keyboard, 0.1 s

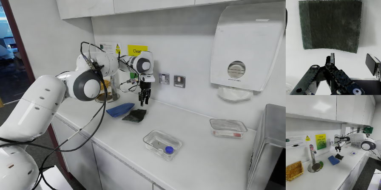R -8 494 914, -8 98 -16, 47 18 87, 60. Camera 578, -2 42 91, 100 4 0

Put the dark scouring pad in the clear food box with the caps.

> a1 f7 s1 x1
